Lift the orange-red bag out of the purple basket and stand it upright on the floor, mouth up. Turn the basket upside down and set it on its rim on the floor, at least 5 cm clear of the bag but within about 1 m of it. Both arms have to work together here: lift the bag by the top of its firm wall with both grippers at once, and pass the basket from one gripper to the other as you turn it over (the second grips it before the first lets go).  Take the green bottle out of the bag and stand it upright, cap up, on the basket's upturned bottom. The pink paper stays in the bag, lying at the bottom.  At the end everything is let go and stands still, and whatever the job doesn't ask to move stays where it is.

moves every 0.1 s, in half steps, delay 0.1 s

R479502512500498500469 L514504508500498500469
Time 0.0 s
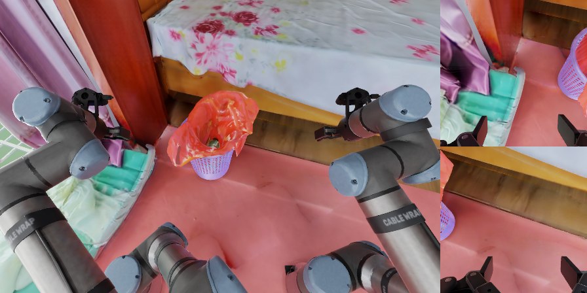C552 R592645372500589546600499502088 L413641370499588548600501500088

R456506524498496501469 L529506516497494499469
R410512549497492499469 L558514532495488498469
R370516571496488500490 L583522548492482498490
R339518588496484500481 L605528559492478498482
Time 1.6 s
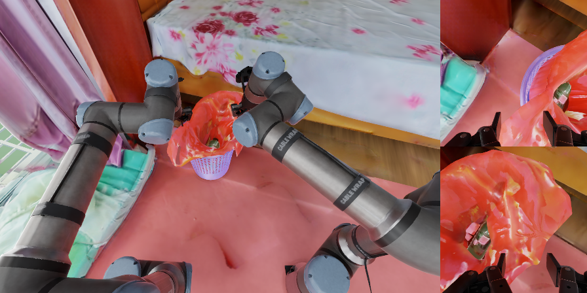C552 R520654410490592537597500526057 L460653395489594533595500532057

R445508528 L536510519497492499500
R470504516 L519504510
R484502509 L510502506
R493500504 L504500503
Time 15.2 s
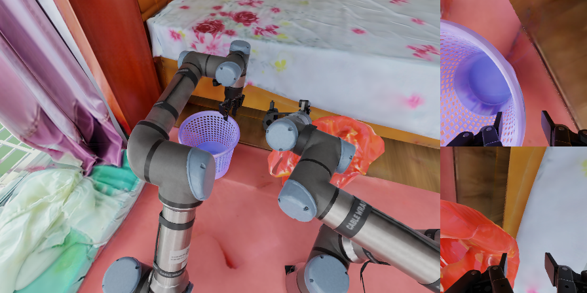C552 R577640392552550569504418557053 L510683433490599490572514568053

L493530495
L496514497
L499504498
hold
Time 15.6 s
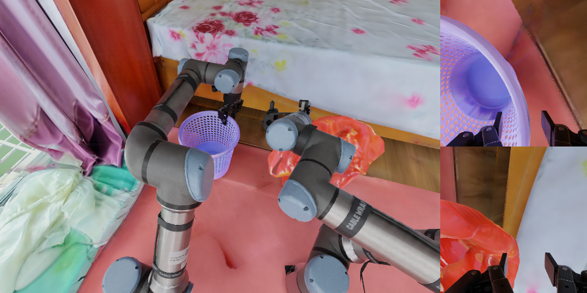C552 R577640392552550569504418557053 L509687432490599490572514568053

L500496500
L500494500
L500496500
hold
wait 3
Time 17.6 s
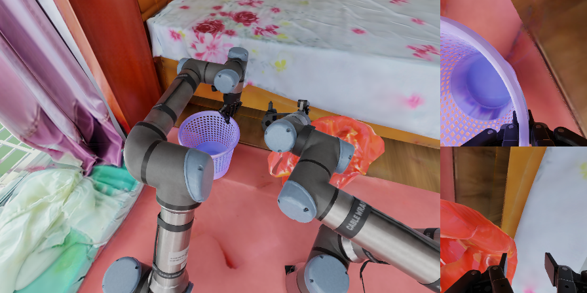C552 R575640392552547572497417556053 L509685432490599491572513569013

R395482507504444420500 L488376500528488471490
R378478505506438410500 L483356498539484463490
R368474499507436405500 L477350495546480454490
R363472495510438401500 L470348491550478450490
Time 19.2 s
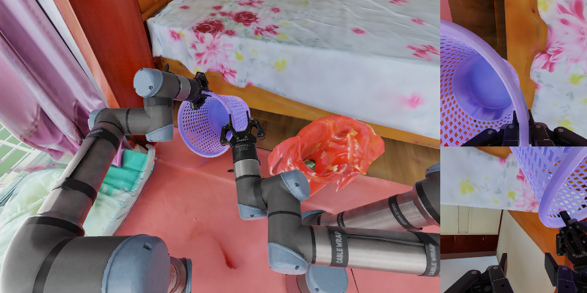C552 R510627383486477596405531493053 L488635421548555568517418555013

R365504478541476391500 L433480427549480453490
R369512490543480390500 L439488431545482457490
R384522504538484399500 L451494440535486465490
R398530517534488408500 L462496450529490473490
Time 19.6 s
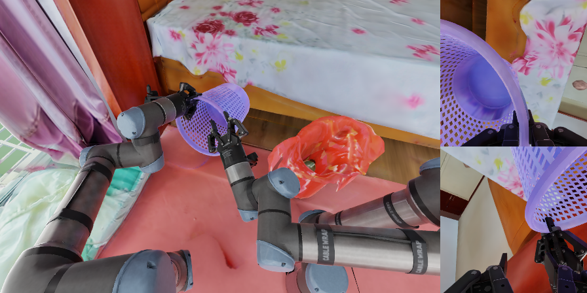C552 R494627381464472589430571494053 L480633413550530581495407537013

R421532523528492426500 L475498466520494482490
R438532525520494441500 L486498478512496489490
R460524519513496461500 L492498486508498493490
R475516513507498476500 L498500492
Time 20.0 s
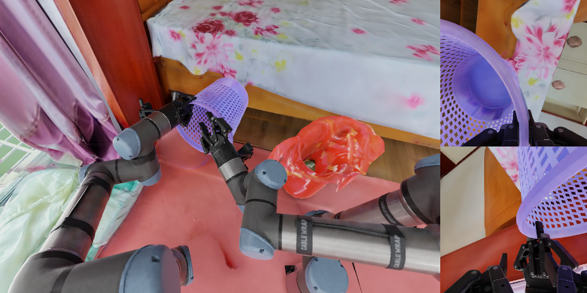C552 R485630383453474585454589501053 L477633410550520584487405530013

R488510507504500486500 L500500496
R495506503502500492500
R498504501
hold
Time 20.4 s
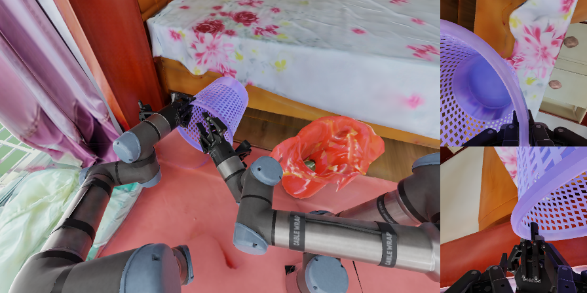C552 R483631384452476584459591503053 L477633409550518585486405528013

hold
hold
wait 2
R507498512498498492500
R515498524497498486500
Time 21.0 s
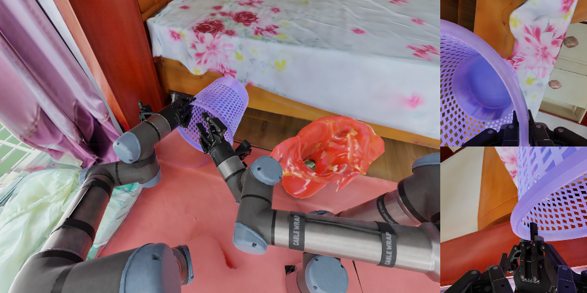C552 R483632384451476584460592503053 L477633409550518585486405528013

R525496541495496482500
R532498555495496482500
R532498558495498487500
R531500556497498490500
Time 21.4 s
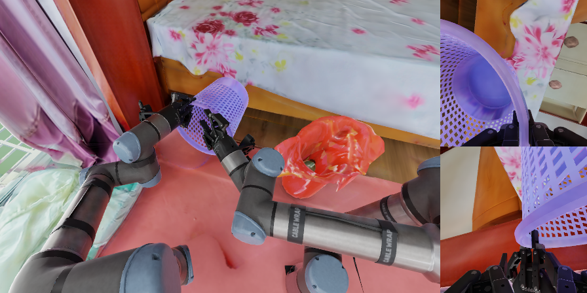C552 R486631390449481584467594501053 L477633409550518585486405529013

R522500540
R514500526
R508500514
R504500507
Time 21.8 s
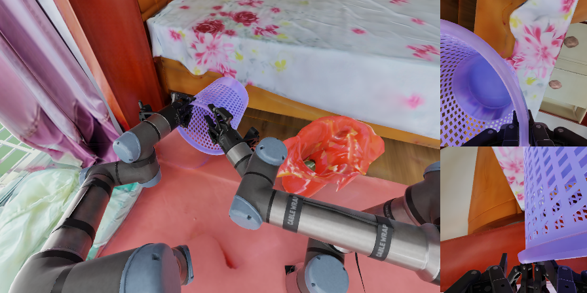C552 R489631394448483584469595500053 L477633409550518585486405529013

hold
hold
hold
hold
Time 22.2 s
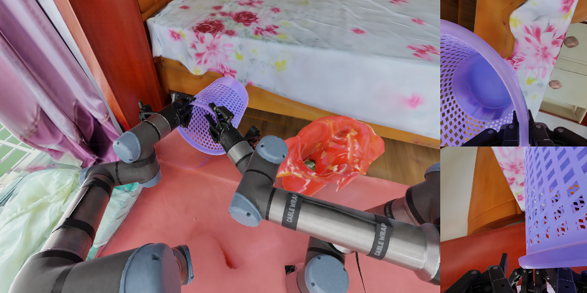C552 R489631395448483584469595500053 L477633409550518585486405529013

hold
hold
hold
hold
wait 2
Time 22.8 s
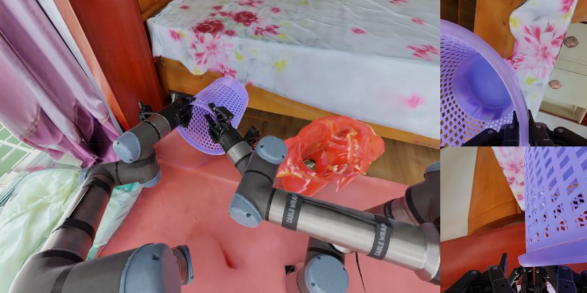C552 R489631395448483584469595500053 L477633409550518585486405528013

hold
R500500500500500500460
R500500500500500500460
R500500500500500500460
hold
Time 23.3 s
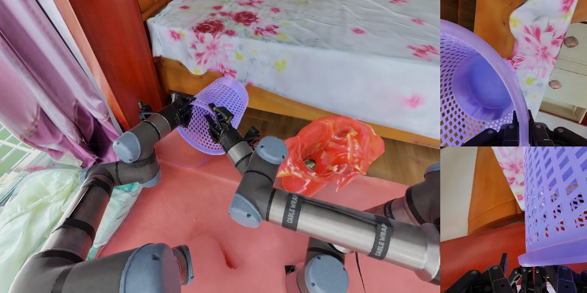C552 R489631395448483584469595500042 L477633409550518585486405528013

R500500500500500500460
R500500500500500500473
R500502500500500500484
R500502500500500500484
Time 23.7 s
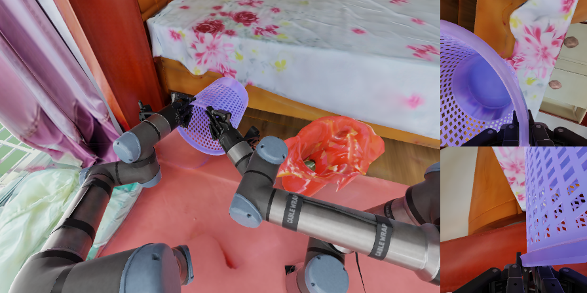C552 R489631395448483584469595500016 L477633409550518585486405529013

R500502500500500500485
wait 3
L500498500500500500540
L500498500500500500540
L500498500500500500540
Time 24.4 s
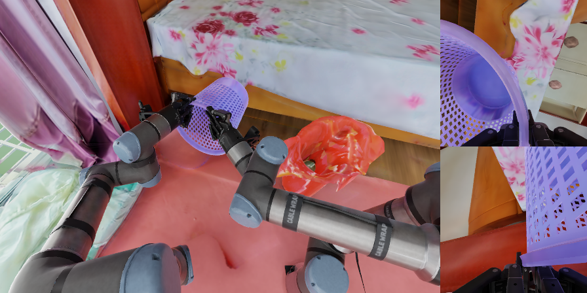C552 R489631395448483584469595500016 L477633409550518585486405529013

L500498500500500500540
R500500500500500500486 L488494482500500500530
R498498501500500500488 L477492462500500500516
R496504500504500495488 L459490438498500501500
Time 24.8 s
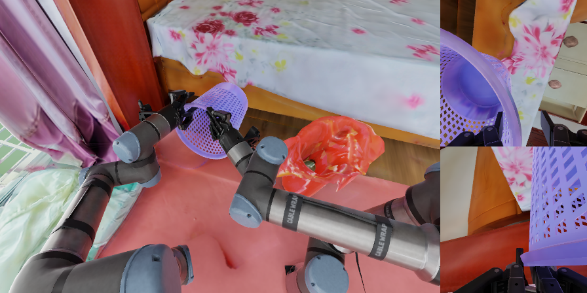C552 R489632395448483584469595500013 L477632408550518585486405528052

R493512499510498490488 L447486420496500502500
R486524499521496480490 L432482414489500506500
R482536496528496471490 L421476413483500507500
R473552488540494460490 L411474425473498513500
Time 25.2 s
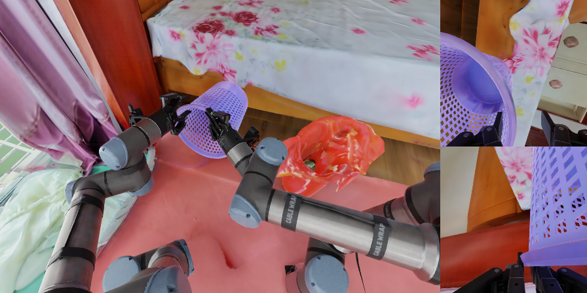C552 R488633394446482582474597505013 L469630399550521584488405530053

R466564480547492452490 L405470435466498516500
R460572472554490445490 L402468446462498518500
R455576468557490442490 L401466452459500520500
R455580468560490440490 L400466454455500522500
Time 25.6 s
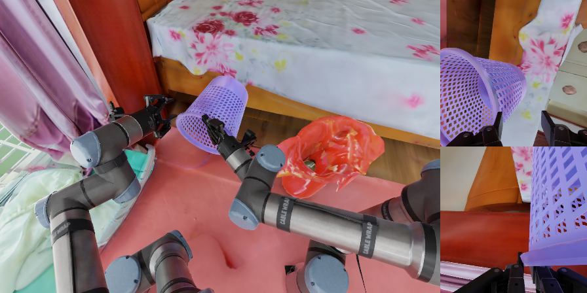C552 R483641392439478576494597523013 L458626392547535581494410542053

R456582469561490437490 L398464455453502523500
R459582479561488437490 L395464455450502525500
R462582489561488437490 L398464455450502525500
R467584507561488437490 L399466457452502524500
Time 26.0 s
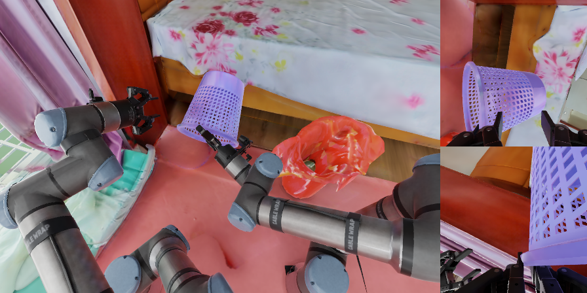C552 R479650389431477568514589544013 L447622388543551574502417556053

R472584520562488439490 L400468459452500524500
R477584533562488439490 L413472466459500520500
R479582546562488439490 L426478472466500516500
R482584551562490439490 L448486480476500511500
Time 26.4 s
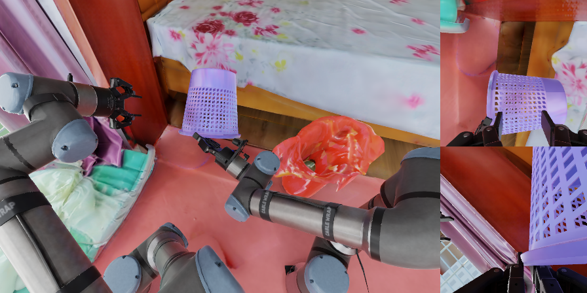C552 R475662391421481558534565568013 L435617383536570561510432572053

R482588555562490439490 L466492489485500506500
R482606551562490439490 L481498494490500503500
R480624543561488437490 L489502497
R479652532555490443490 L495502498
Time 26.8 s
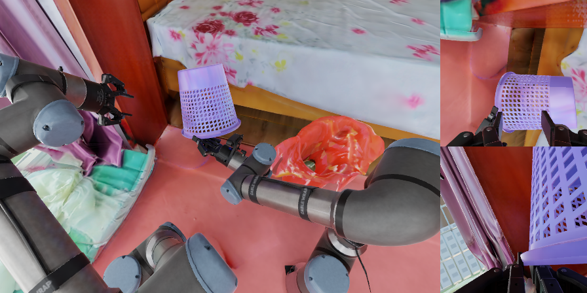C552 R473671397415488551543539582013 L431616382535574557512436576053

R478674523551490447490 L497504499
R481690515541492459490
R485698510533494468490
R489702506521496480490
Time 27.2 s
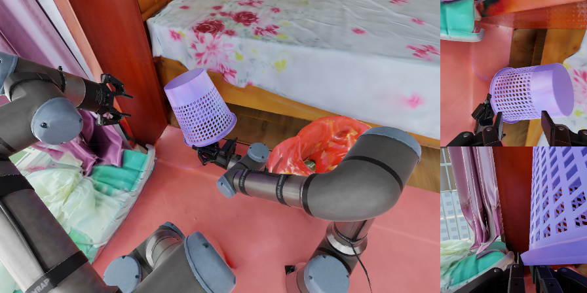C552 R470691400411497546545510589013 L431616382534575556512437577053

R496708502513498486490
R500686500508498493490
R502666499
R502626499
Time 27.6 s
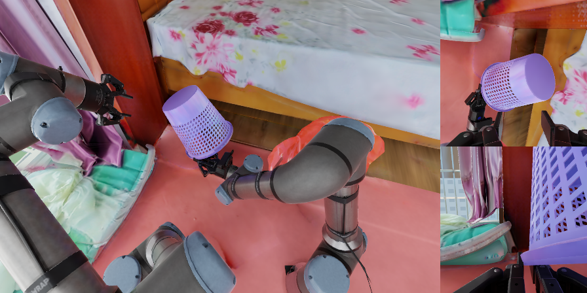C552 R469715400410500544544501590013 L431616382534575556512437577053

R502592499
R502556499
R503532501
R503518501
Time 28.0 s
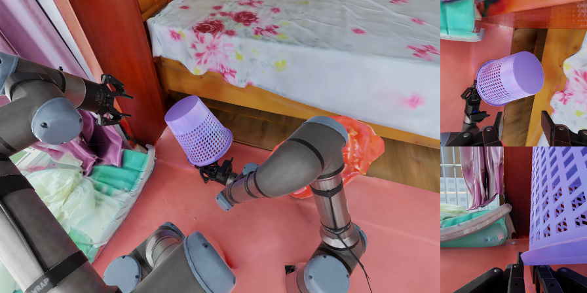C552 R469728400410499544544500590013 L431617382535575556512437577053

R503510501
R501506502
R501504502
hold
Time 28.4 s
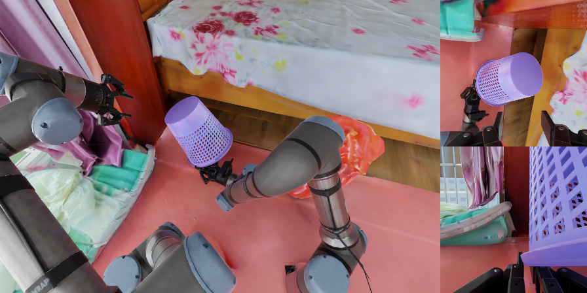C552 R469729400410499544544500590012 L431616382534575556512437577053

hold
hold
hold
hold
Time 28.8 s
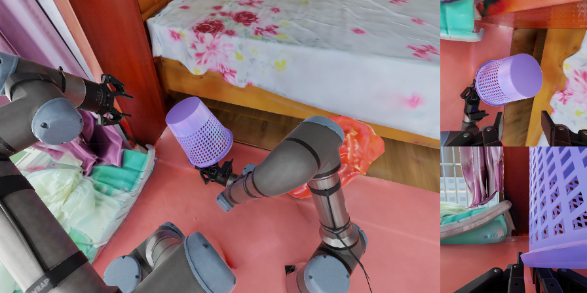C552 R469730400410500544544500590012 L431616382534575556512437577053

R504502495486504499532
R508506489473508497532
R512510484462512498532
R515512481457514496531
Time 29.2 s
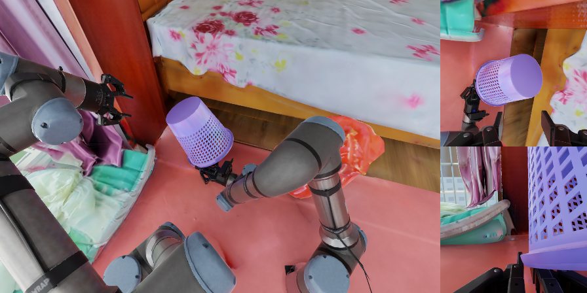C552 R470730400411504546546505589020 L431616382534575556512437577053

R516512480455516497524
R516512480453516498510
R517512477452518499500
R518512474452520499500
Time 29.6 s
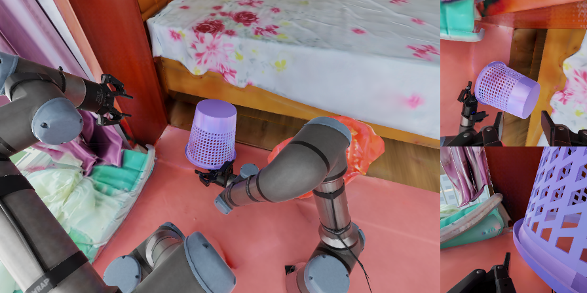C552 R472732398414514550552521583044 L431616382534575556512437577053

R521512463447524499500
R523510455445528500500
R528510439437534502500
R530512426431540503500
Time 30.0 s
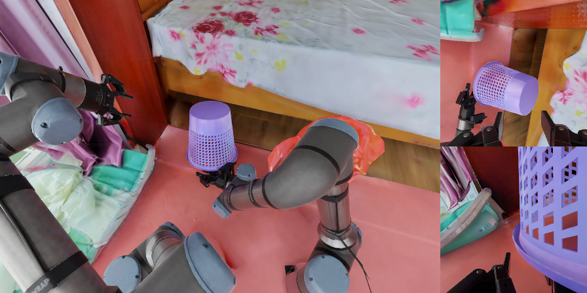C552 R474734393420526554560539570044 L431616382534575556512437577053

R527508403432536501500
R524504385437528498500
R518498367451520493500
R517492356460512490500
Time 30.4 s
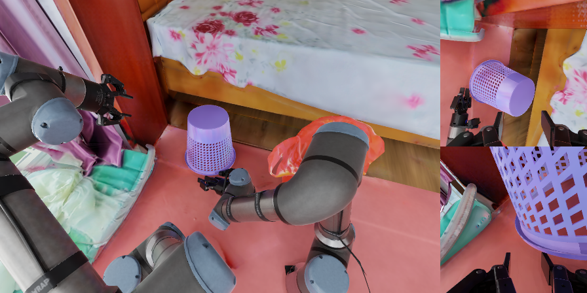C552 R477735382428541555568555548044 L431616382534575556512437577053

R515488360473506488500
R513484365482502487500
R510486401490502490500
R507490434493500492500
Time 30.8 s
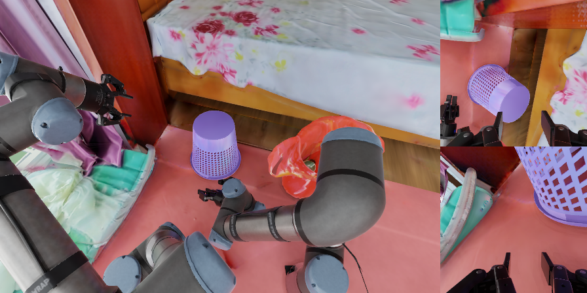C552 R478734367431550552572557540044 L431616382534575556512437577053

R505494463
R502496483
R502498492
R500498496
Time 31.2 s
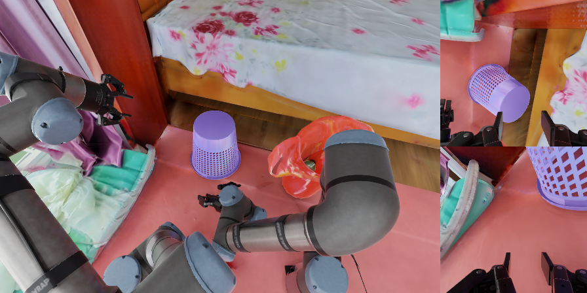C552 R479733361433553551573556539044 L431616382534575556512437577053

hold
hold
hold
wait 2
R518482513507514508540
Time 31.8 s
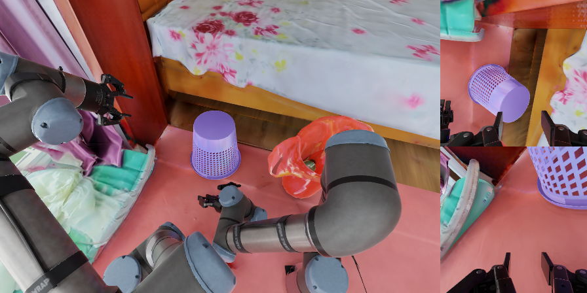C552 R479733360433553551573556539044 L431616382534575556512437577053

R536466524511526517540
R567424548520550537540
R592390568529568553540
R611360583532582567533
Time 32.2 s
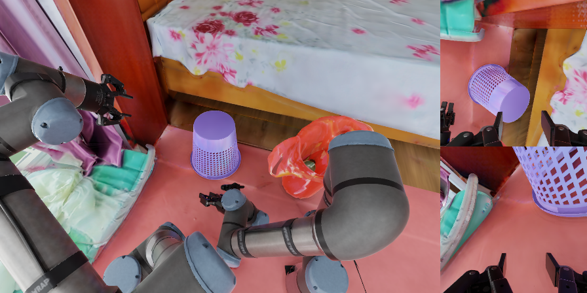C552 R484727364436544563573560532069 L431616382534575556512437577053

R624340589532588576519
R635330588531594581505
R639328584526596586500
R644334576522600586500
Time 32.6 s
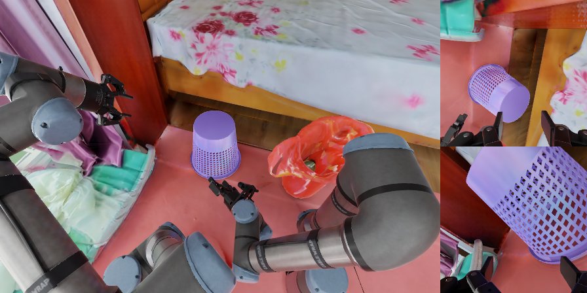C552 R496710374451519585563576519087 L431616382534575556512437577053

R646342566516602587500
R646356555509604587500
R645368544502606588500
R641384532493606588500
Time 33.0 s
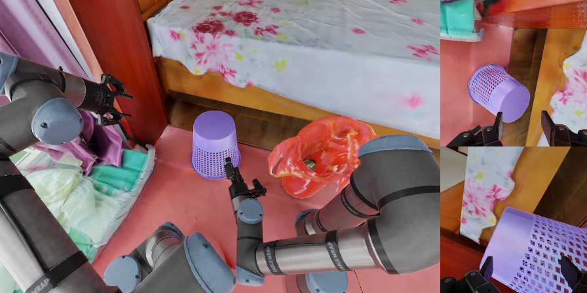C552 R515688384494499600532595503088 L431616382534575556512437577053

R639396524488606586500
R631406515482606587500
R625416507475604587500
R617420502471600589500
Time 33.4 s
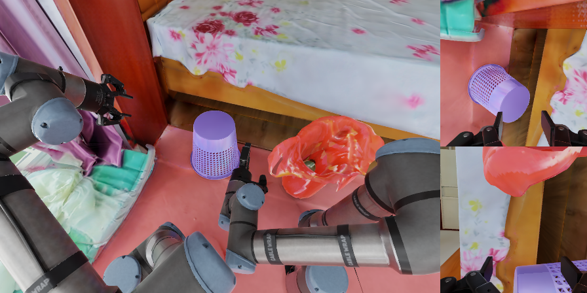C552 R532675387537510593495600492088 L431616382534575556512437577053

R612422496469598590500
R605420493467596593500
R603418492467594593500
R602414490466592596500
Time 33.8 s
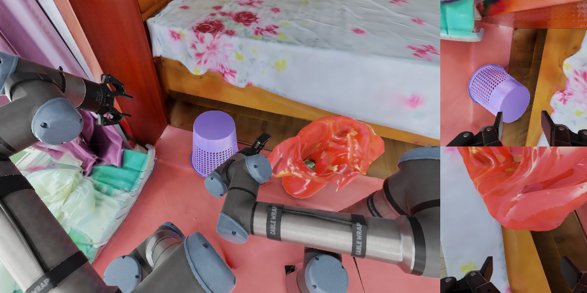C552 R546666387562539568454588490088 L431616382534575556512437577053

R602412490467590598500
R606410490470590599500
R608410489471590600500
R617418489472590599500
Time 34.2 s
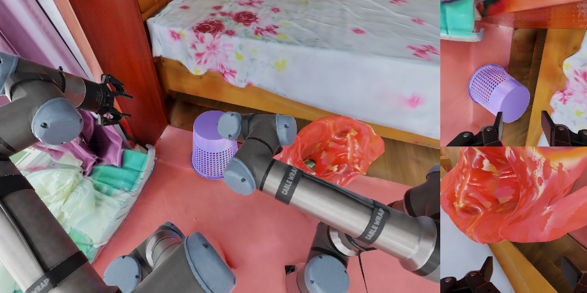C552 R559656386559572536422562504088 L431616382534575556512437577053

R624424489472590599500
R633448489471590598500
R640466490470592596500
R635492488473584588500
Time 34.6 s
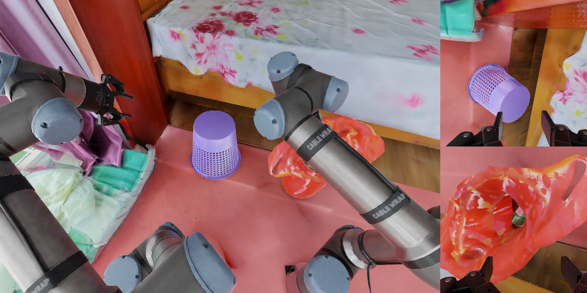C552 R575649384533594506410529532088 L431616382534575556512437577053

R628512489472578579500
R609524491478564564500
R591530491480554552500
R562524493488536536500
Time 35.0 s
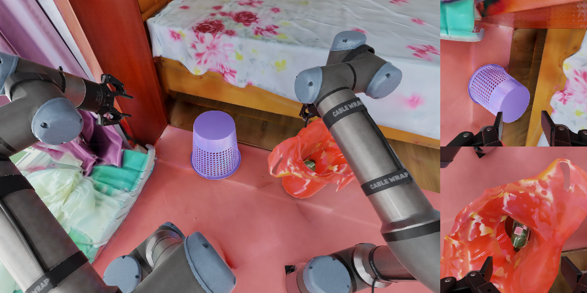C552 R590650382501599490418507557088 L431616382534575556512437577053

R539516497492522523500
R521508500495512512500
R510504501498506505500
R504502503
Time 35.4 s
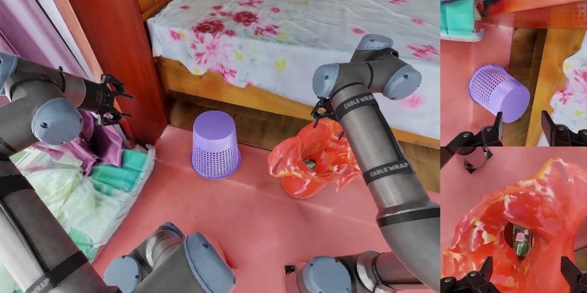C552 R594652382491599487423502564088 L431616382534575556512437577053

hold
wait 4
R498522501501500502500
R498544501504500503500
R496588500505500504500
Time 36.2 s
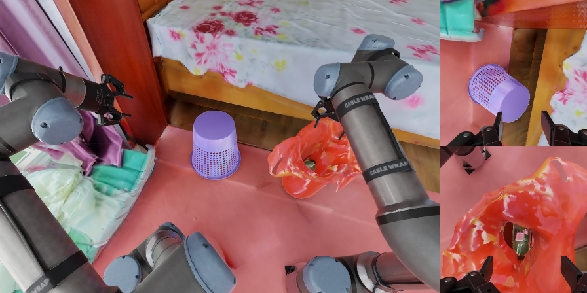C552 R595654382490599487424501565088 L431616382534575556512437577053

R496622500507500505500
R496648500507498505500
R496666497505498504500
R498674496
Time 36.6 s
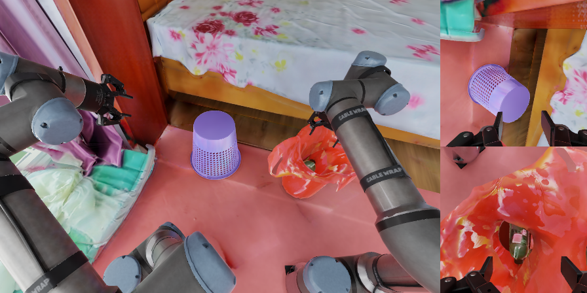C552 R594668383488599490424498565088 L431616382534575556512437577053

R499678494
R501682493
R501684493
R501684493
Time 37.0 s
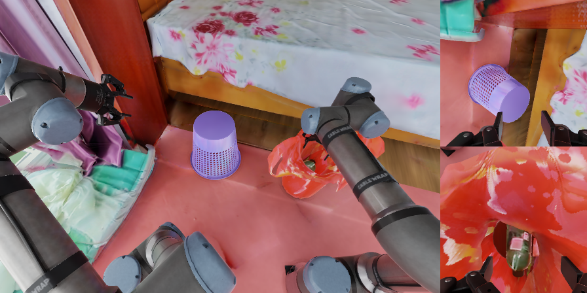C552 R594690383487599490424497565088 L431616382534575556512437577053

R501684493
R501666493
R501650493
R501618493
